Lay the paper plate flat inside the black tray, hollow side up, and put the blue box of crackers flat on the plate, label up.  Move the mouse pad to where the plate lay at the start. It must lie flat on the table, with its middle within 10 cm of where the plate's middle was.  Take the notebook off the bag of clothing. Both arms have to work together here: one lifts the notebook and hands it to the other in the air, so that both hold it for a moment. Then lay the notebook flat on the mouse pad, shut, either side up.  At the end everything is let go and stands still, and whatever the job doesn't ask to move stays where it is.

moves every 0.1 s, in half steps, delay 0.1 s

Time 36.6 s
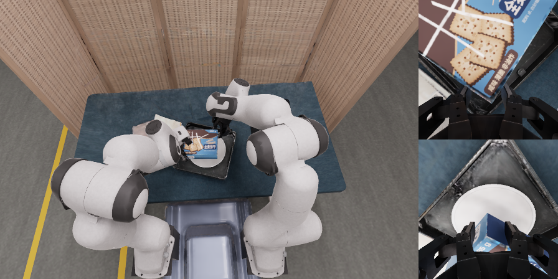C563 R506777404470593480555500417043e550649323 L467778374523597510553496415043e438637289

R530512466492502503500 L535506544508494498500
R524514467492502503500 L529504542508494498500
R520518469492502503500 L525502542508494498500
R518518469492502503500 L525500542508496498500
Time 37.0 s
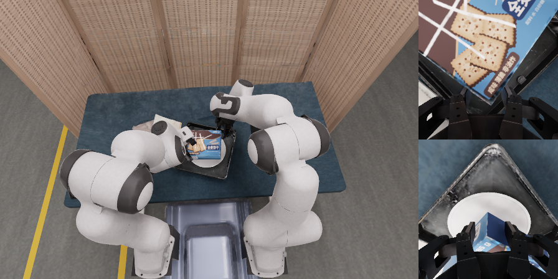C563 R510778404470593480555500417043e551649323 L470781374523597510553496415043e440638294

R518520471492502503500 L525500542508496498500
R518518473494502504500 L525498542510496499500
R518518475494502504500 L525498542510496499500
R513514477494502504500 L522494539510498499500
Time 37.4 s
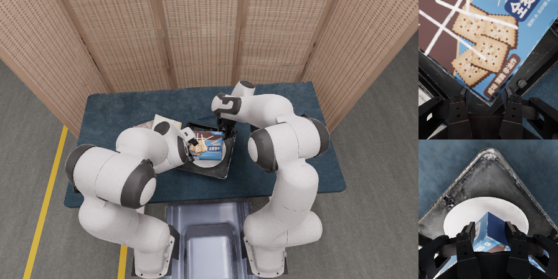C563 R512781403470593479555499417043e551650324 L472784375523597509554495416043e441639297

R509510477496502504500 L518488539510498499500
R507506476496502504500 L514484541510500499500
R505502478496502504500 L512482541510500499500
R505502478496502504500 L512480541510498499500
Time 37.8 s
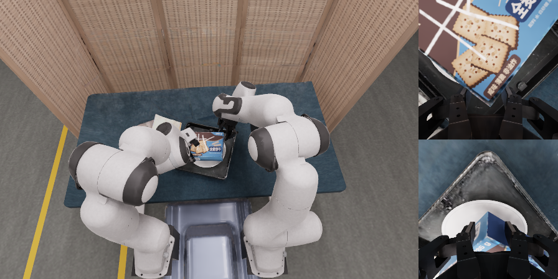C563 R512782403470593478556499417043e552650325 L473785375523597509555495416043e442639299

R503502478496502504500 L512480539510498499500
R501502476496502504500 L510482535508500498500
R497502476 L510488527506500498500
R493500478 L509492519
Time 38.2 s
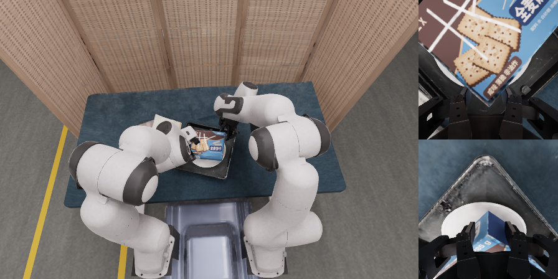C563 R514782403469593478555499416043e552650325 L474783378523597512555497416043e442639299

R489498479 L507494514
R489498479 L505494514
R489498479 L507494512
R489498479 L507494512
R489498479 L507494512
R489496479 L507492512
R489496479 L507492512
R489496479 L507492512
R489496479 L507492512
R489496479 L507492512
R481508485502500504500 L499504518506498500500
R475516488504500506500 L493514522510498501500
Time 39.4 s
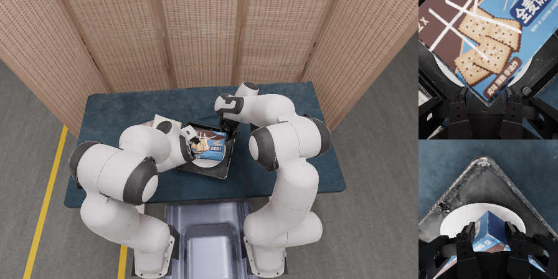C563 R514783403468592479554499416043e552650325 L473784378523597513554498416043e442639300

R477516487 L493514520510498501500
R477522487 L497520516506498502500
R481524487502498502500 L501520516
R483520487 L503514516
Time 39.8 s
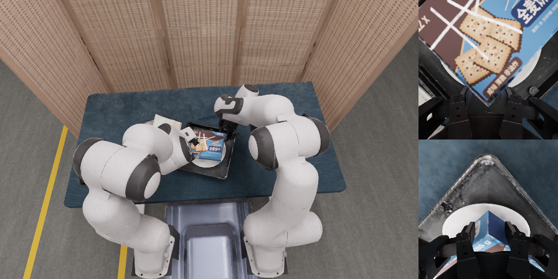C563 R513785403467592481554502416043e552651326 L472787379522596516555501416043e443640302

R485520485 L505512514
R485520485 L505512512
R485518485 L505510512
R485518485 L505512512
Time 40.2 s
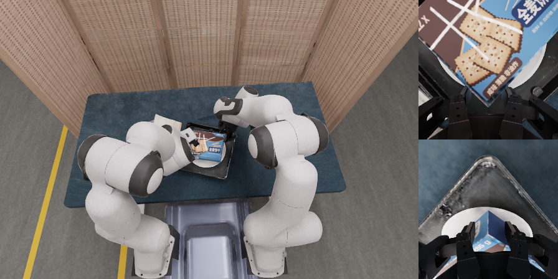C563 R513787403467592482554502416043e552652327 L472789379521596516555501416043e444641305

R485520485 L505512514
R483518485 L503512514
R483514485 L503506514
R483508485 L503502514
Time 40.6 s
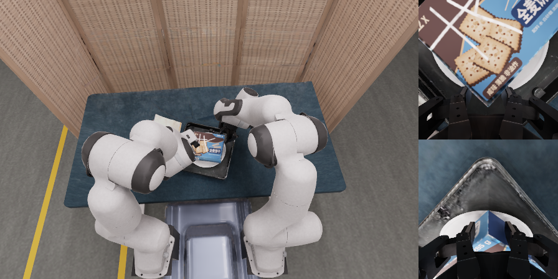C563 R513790403467593482554503416043e552653329 L472791379521596516555502416043e445642308

R483504487 L503496516
R483502487 L503494516
R483502487 L501494516
R483502487 L503494516
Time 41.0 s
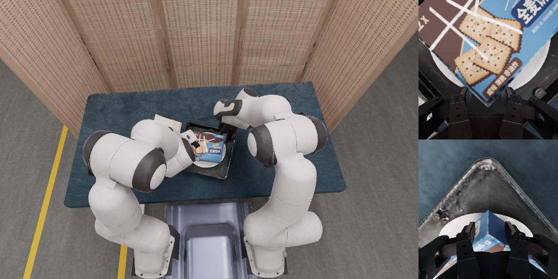C563 R513790403467593482554503416043e552653329 L472792379521597516555502416043e446643308

R483502487 L503494516
R485502485 L503494516
R485502485 L503494514
R485502485 L503494514
R485502485 L503494514
R485502485 L503494514
R485502485 L503494514
R494502494498498502530 L500496506504500498529
R504502502498498502530 L494500496504500498529
R514492507498498502527 L485484491502500498526
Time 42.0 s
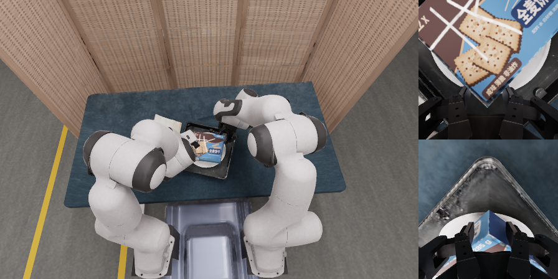C563 R512791403467592482554503416055e552653329 L472792379521596517555503416055e445643308

R523480515498498500517 L471470484500500498518
R537434524498500500507 L455428477500500500509
R548388531 L444388466
R569366544502510496504 L418372469492496496463
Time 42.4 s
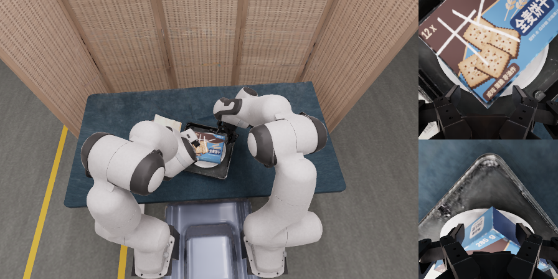C563 R512786405465592480555503416072e552652327 L472786381522596519553504415072e443641302

R585360553504520492505 L392372471488490493463
R589400550505528488500 L375410482487488491466
R584444541505532486500 L374452492485488491475
R576480537503534486500 L382488499480488493485
